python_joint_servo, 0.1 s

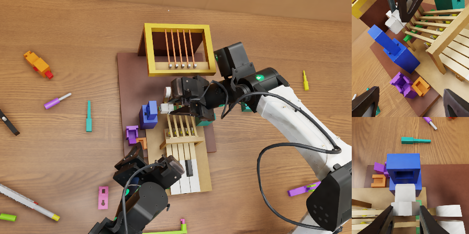R joints 23 117 92 -48 -42 -63, 372 27 142, -4 71 -70, 100 5 -1, 27. L joints -40 49 19 -3 -17 21, 251 100 139, 80 -29 -53, -56 -70 -45, 66. Camera 140 206 860, 27 -23 -93, -6 -97 23
right.servo_j([0.398, 2.033, 1.606, -0.841, -0.735, -1.102])
right.gripper.move(0.027)
left.servo_j([-0.696, 0.856, 0.328, -0.060, -0.300, 0.369])
left.gripper.move(0.066)

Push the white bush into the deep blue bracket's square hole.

right.servo_j([0.414, 2.043, 1.619, -0.837, -0.734, -1.083])
right.gripper.move(0.000)
left.gripper.move(0.067)
